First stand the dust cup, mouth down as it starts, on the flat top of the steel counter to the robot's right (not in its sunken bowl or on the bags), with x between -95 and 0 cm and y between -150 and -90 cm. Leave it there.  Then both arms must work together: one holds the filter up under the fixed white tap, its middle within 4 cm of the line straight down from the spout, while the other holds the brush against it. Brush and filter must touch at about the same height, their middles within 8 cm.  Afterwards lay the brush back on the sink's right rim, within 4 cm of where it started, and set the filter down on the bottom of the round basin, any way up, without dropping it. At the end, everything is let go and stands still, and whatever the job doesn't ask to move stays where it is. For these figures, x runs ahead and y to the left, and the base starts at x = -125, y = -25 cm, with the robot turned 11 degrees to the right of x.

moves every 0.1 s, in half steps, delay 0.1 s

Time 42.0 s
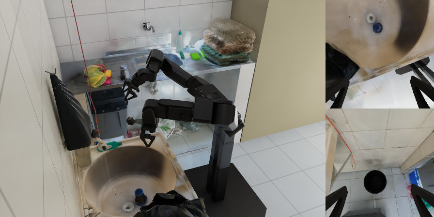C535 R443736622433572481474501596099e494701700 L487724506497600500513500599099e568671499

R513512424500490500500 L483568507500500494500e463548458
R510514427500492500500 L478566516507502498500
R507516429501492498500 L482558511
R509514425501492498500 L482558511e470544471
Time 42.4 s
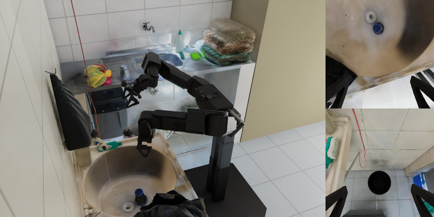C535 R445738606434571477467500594099e486700687 L483739505501600500511500599099e561680493

R508512427498492499500 L480562508e467556466
R507514429498492499500 L482568515508502496500
R507516430501494498500 L484560505
R505514428501494498500 L480558502
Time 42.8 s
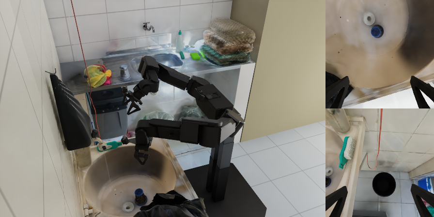C535 R448740590435571472460499592099e481701673 L479753506502600500512500599099e554690488

R508512427498492499500 L480560504e469542485
R505516430498494499500 L480568502e467548487
R500520432500494500500 L478568509
R499520434 L479554499
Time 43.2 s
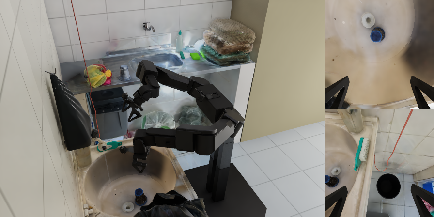C535 R449742576436571469455499589099e477703661 L477768506503600500513500599099e549698486

R497528440501496498500 L478556497
R491532444 L477560501
R489536452499498497500 L478558503
R492524468 L484534503e477528499
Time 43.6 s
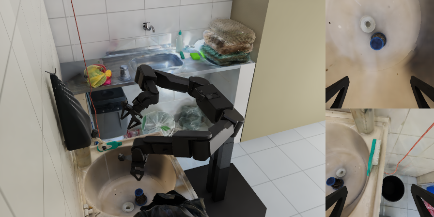C535 R449746565437570467453499588099e475705651 L474778505502600501512499599099e545704485

R492526480 L485526501e484526497
R487524483 L484524505
R489532484 L483522501
R490530486 L485518501
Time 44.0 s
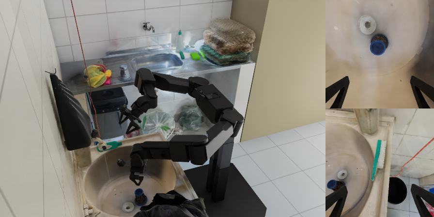C535 R447751560438570466452500588099e474709646 L472787504503600500512500599099e542710485

R491522489 L485514506
R492520491 L487512506
R495520490 L487510506
R494522492 L485510506
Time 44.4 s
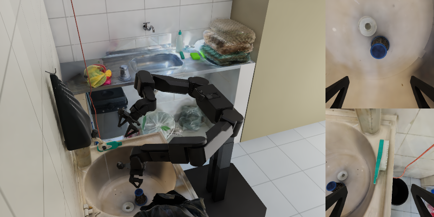C535 R446753557438570466452501588099e473712644 L472791504503600500511500599099e540712485

R494522492 L485510506
R494520494 L487508506e489514501
R497516497 L490502505e492510499
R498510499 L490496509
